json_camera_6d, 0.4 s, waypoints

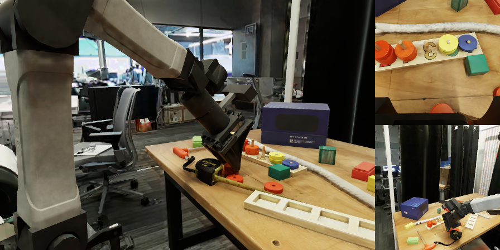R 99 92 579, 63 66 41, 40 17 -90, 49. Camera 234, -2 -98 -20
{"arm": {"position": [0.099, 0.092, 0.579], "rotation": [0.664, -0.731, 0.157, 0.400, 0.170, -0.901], "gripper": 0.049}}

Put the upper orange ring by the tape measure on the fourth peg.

{"arm": {"position": [0.099, 0.089, 0.578], "rotation": [0.655, -0.741, 0.148, 0.400, 0.174, -0.900], "gripper": 0.018}}
